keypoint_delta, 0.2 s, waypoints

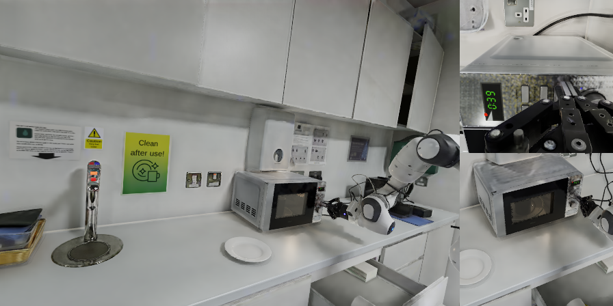R 577 351 1243, -56 0 83, 0 100 0, 0. Camera 474, 1 9 100, 99 -11 0

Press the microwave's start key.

R507499489501504501500495501
